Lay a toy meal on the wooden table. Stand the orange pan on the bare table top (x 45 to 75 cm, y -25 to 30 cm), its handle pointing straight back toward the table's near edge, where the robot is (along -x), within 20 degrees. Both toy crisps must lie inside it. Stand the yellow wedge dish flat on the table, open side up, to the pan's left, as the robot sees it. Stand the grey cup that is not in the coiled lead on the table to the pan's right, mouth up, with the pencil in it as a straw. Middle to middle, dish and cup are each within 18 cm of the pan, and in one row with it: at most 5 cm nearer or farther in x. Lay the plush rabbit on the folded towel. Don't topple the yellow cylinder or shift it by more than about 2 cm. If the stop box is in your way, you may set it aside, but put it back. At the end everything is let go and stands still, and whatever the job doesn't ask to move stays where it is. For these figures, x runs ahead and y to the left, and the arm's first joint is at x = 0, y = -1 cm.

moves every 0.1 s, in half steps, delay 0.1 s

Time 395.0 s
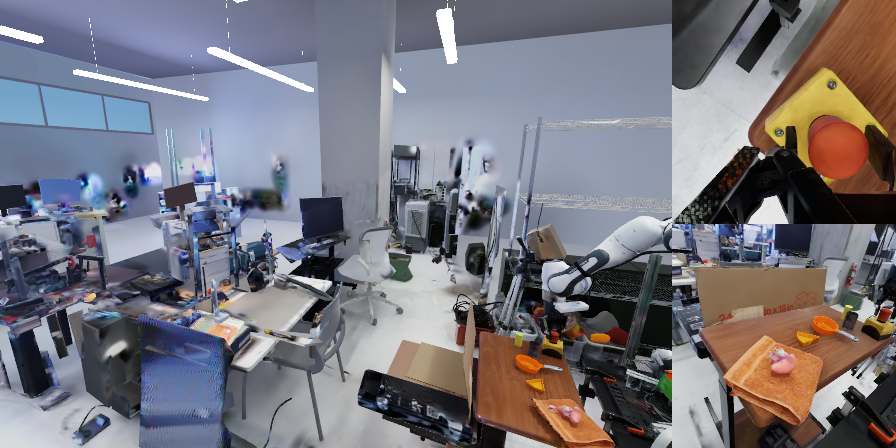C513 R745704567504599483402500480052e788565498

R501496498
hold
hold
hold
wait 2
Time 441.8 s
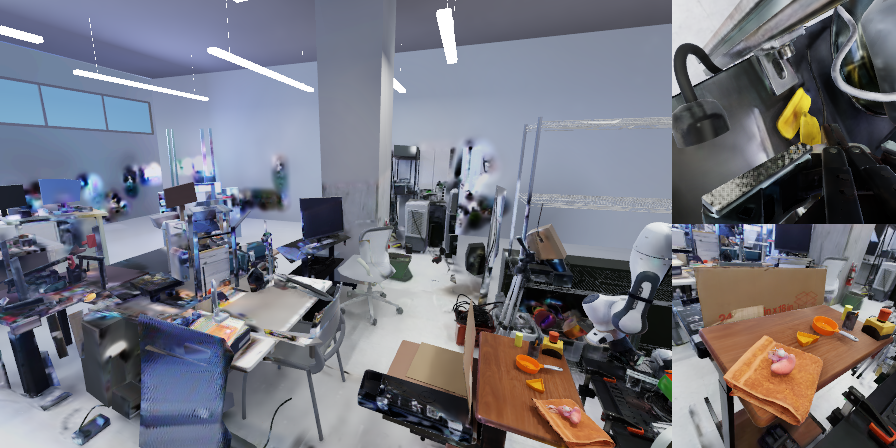C513 R811721533551583478549451428000e800560501

R503516495504500506500
R503514495505500504500
R503514495
R502514496
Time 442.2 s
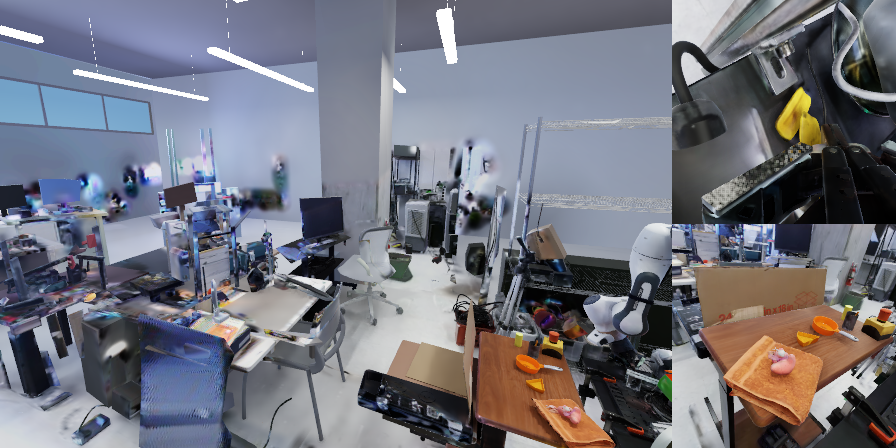C513 R811722532550584478549451428000e800561501

R504514497
R504514497
R504512497
R503510499
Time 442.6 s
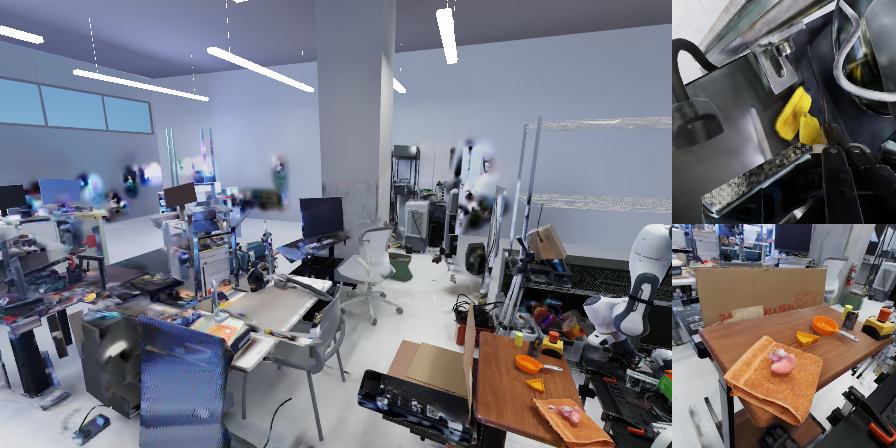C513 R812723532550583478549451428000e799561502

R503510499
R502508501505500504500
R502508501505500504500
R503506499
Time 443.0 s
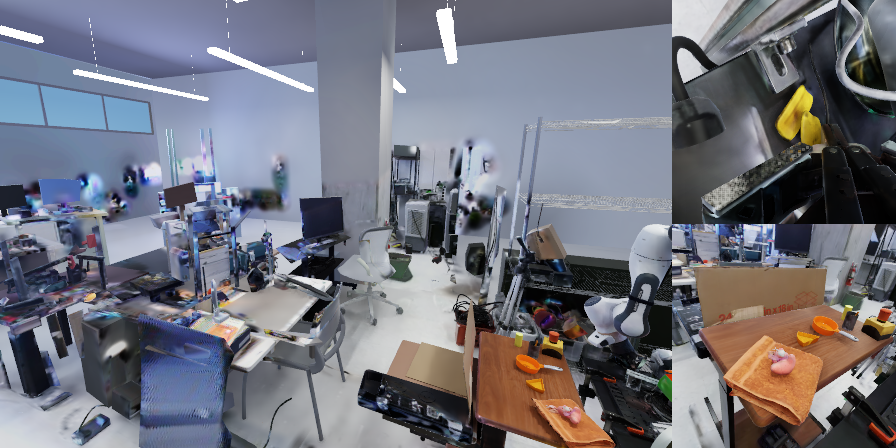C513 R811723532550584478549452428000e799561502

R504504500
hold
hold
hold
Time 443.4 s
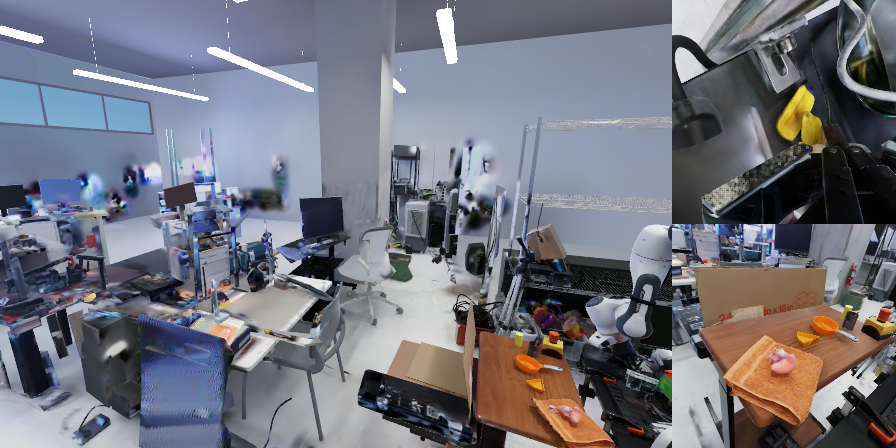C513 R812724532549585479550453427000e799561502

hold
R497500505
R493502510
R485502517
R477502525
R469502534
R462502538
R460504534
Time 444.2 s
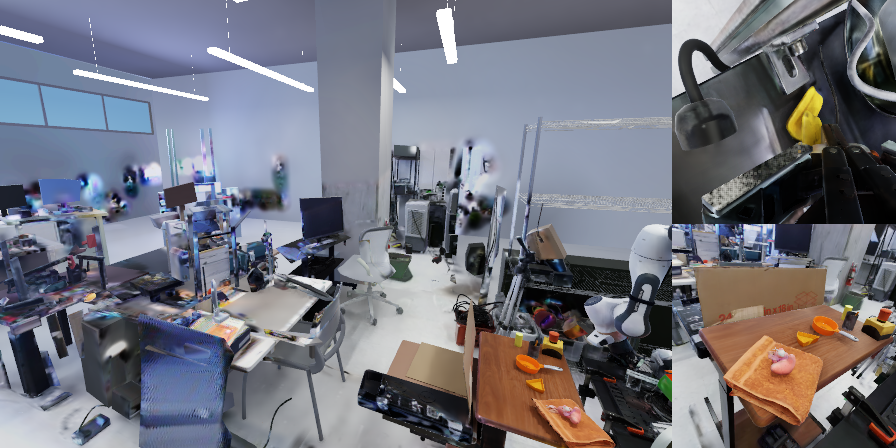C513 R810724534548585480551455427000e799562502

R460504528
R458504524495502497500
R456504523495500497500
R454504523495500497500
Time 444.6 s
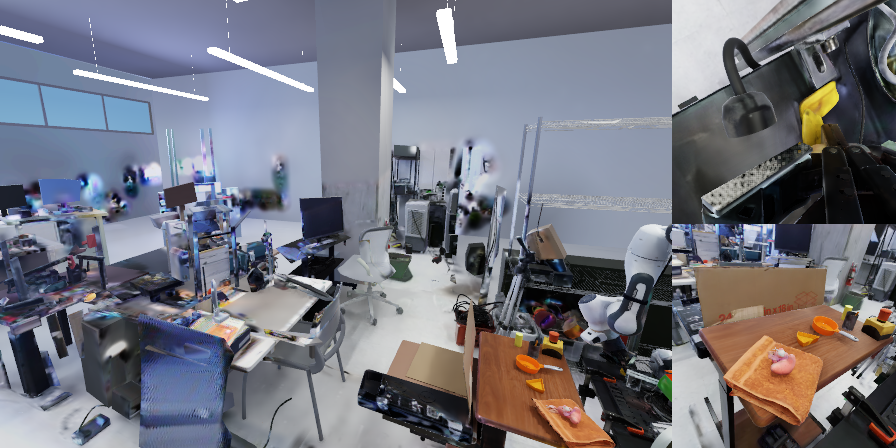C513 R806724539548586482550456426000e797563503

R453504520493500497500
R452504517493500497500
R454504514493500497500
R459504512493500497500
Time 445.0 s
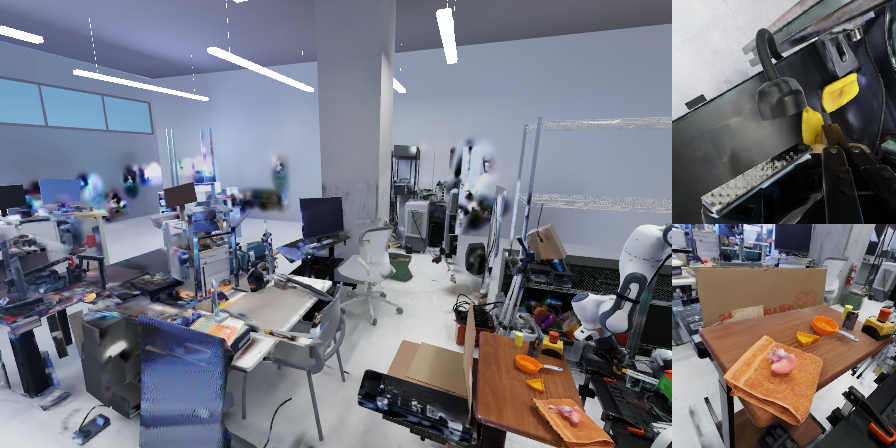C513 R801724542548586482550456425000e796564504

R468504507493500497500
R470504503492500498500
R468504503494498499500
R466504502494498499500
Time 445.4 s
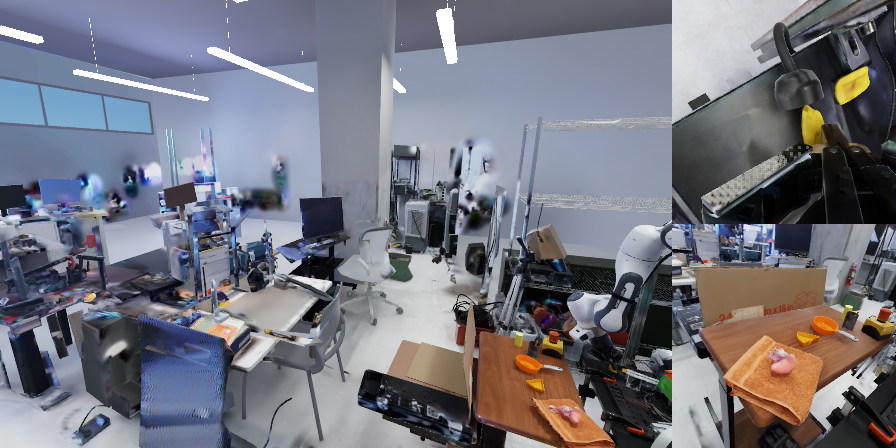C513 R798724543548586481550456425000e794565505

R463506503494498499500
R467506500492500498500
R472506498493500497500
R477506498493500497500
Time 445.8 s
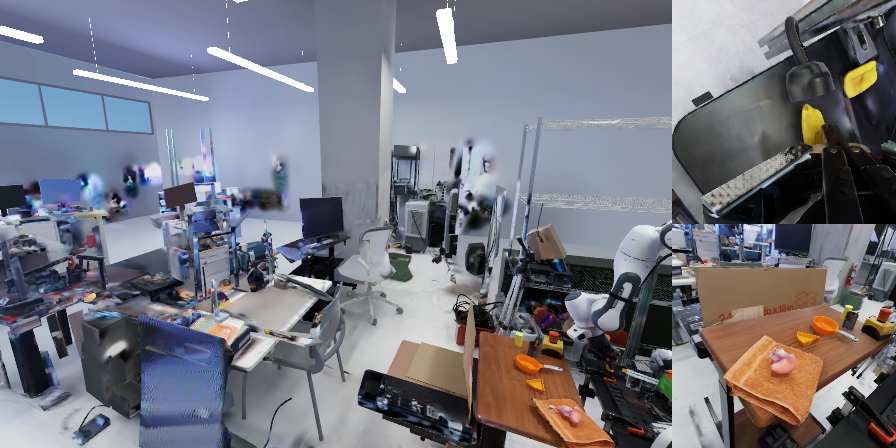C513 R796724544548586482550456425000e794565505

R479506497494500499500
R480506495494500499500
R480506495494500499500
R480506495494500499500
R480506495494500499500
R480506495494500499500
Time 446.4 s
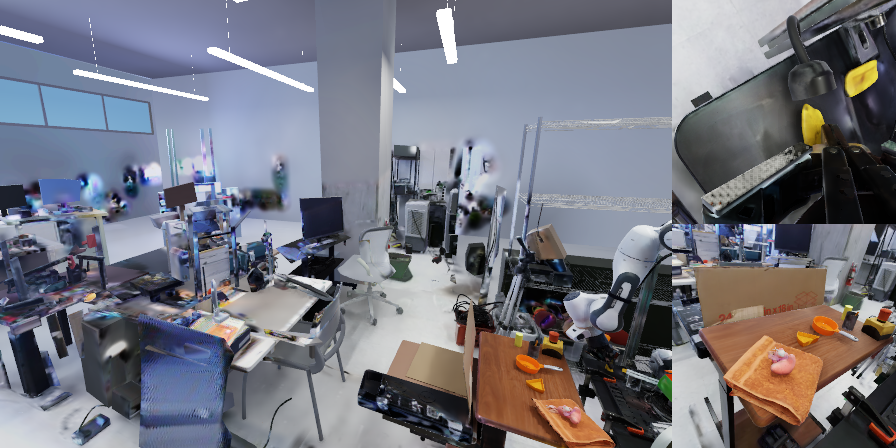C513 R795724544548586481550456425000e793566505

R482506496
R485506495
R485506495
R485506495
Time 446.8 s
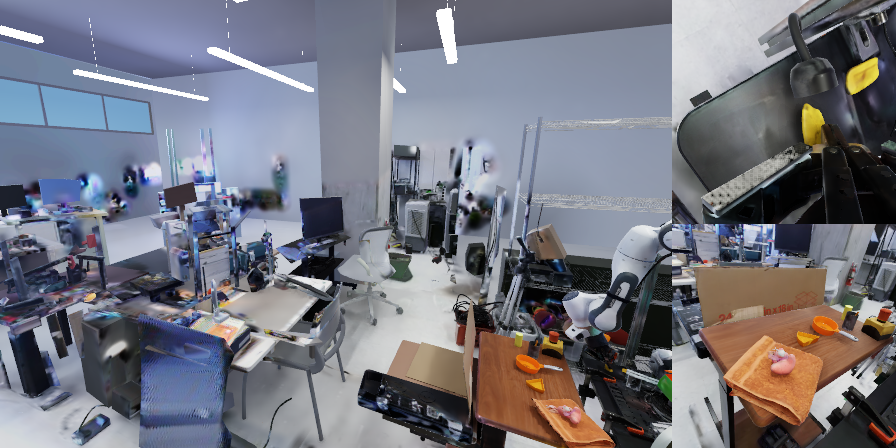C513 R795724545548585480549455426000e793566505

R485484495
R485462495
R483448494509498504500
R482434492521496512500
R484438486534496516500
R488446479542498520500
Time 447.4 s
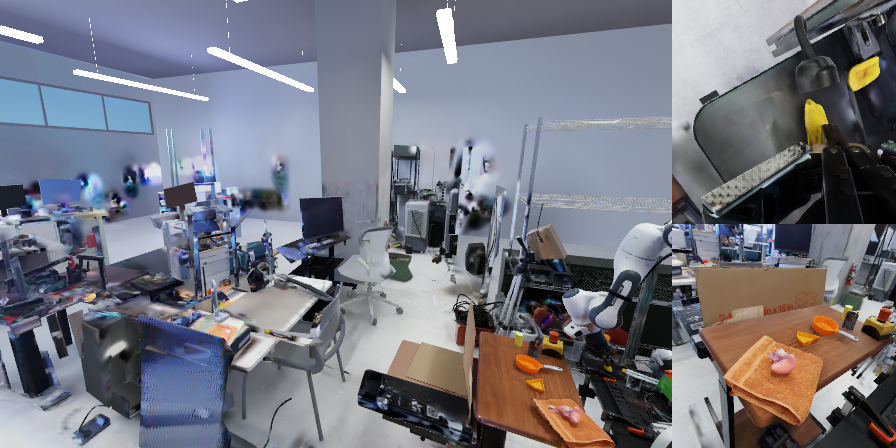C513 R792720546547587486551460424000e795563502

R491460472544500523500
R490470469544500525500
R492476470540500523500
R491480472536502521500
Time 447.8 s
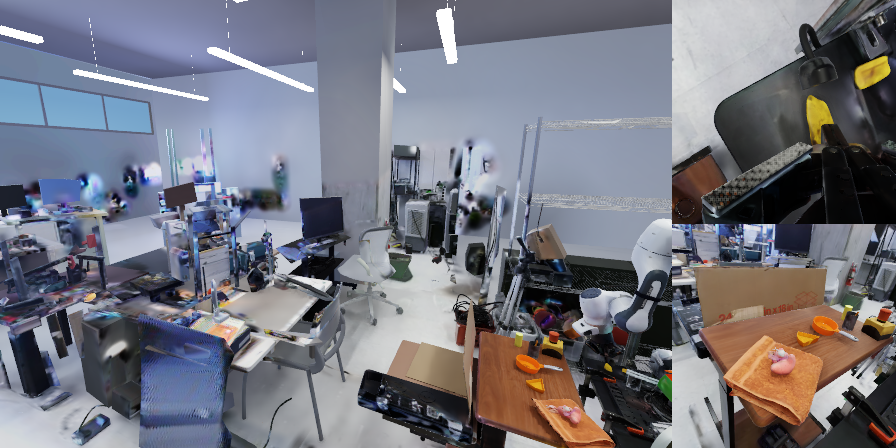C513 R791717546538592507556483419000e802557495

R492482479524502516500
R492482483513502510500
R493482490506502507500
R493484497
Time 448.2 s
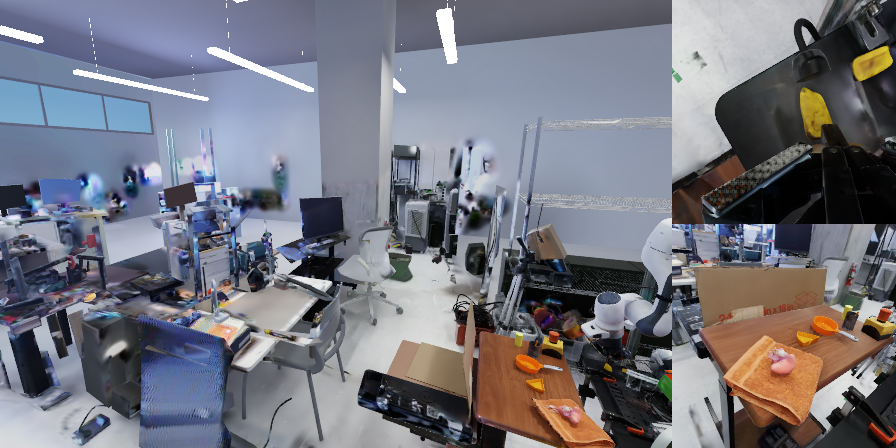C513 R790717543532593517556496417000e805555492

R495484497
R497486496
R498486495
R500490496
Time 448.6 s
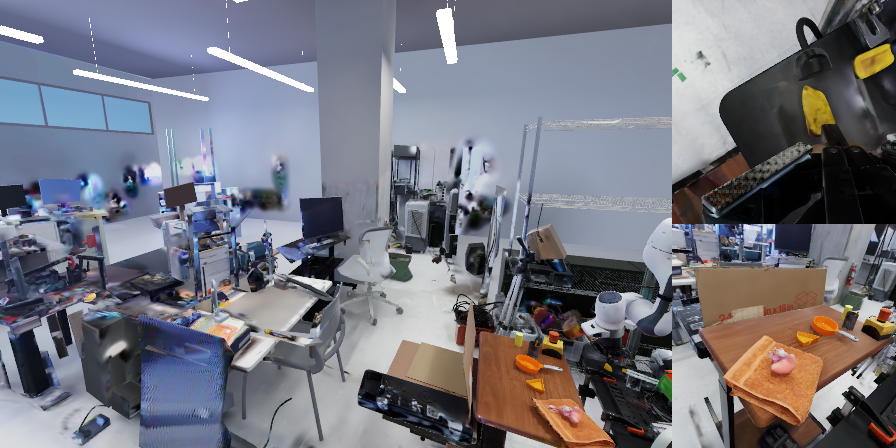C513 R790716543531593518556498417000e806555491

R502494496
hold
hold
hold
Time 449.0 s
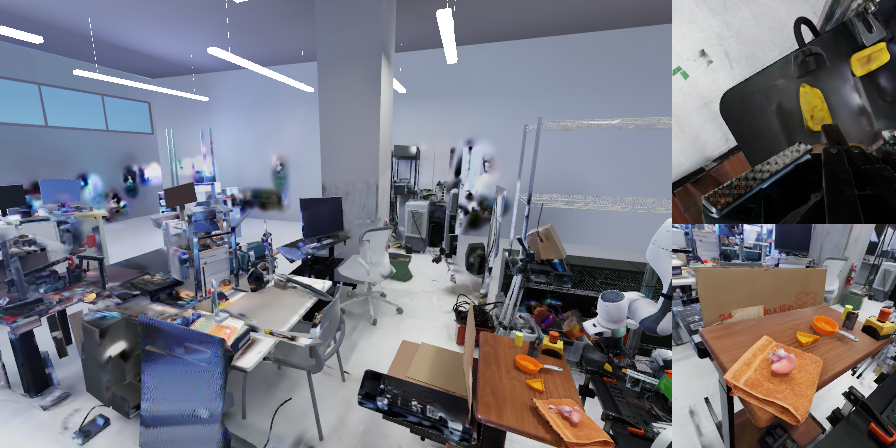C513 R790714542530594519556499417000e808554490

hold
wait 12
R501508507501500498537
R504514511501500498537
R507522514501500498533
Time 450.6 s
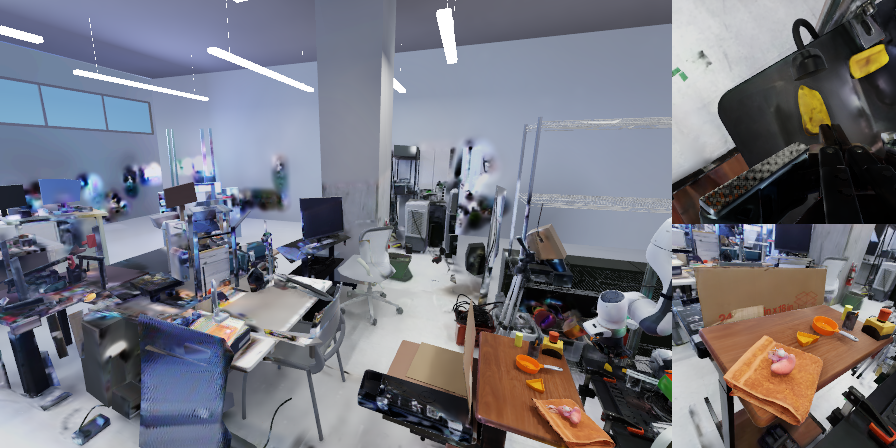C513 R790715543531593519556498417008e807554491

R511530519500500500524
R509534518499500502514
R507536514
R504534511
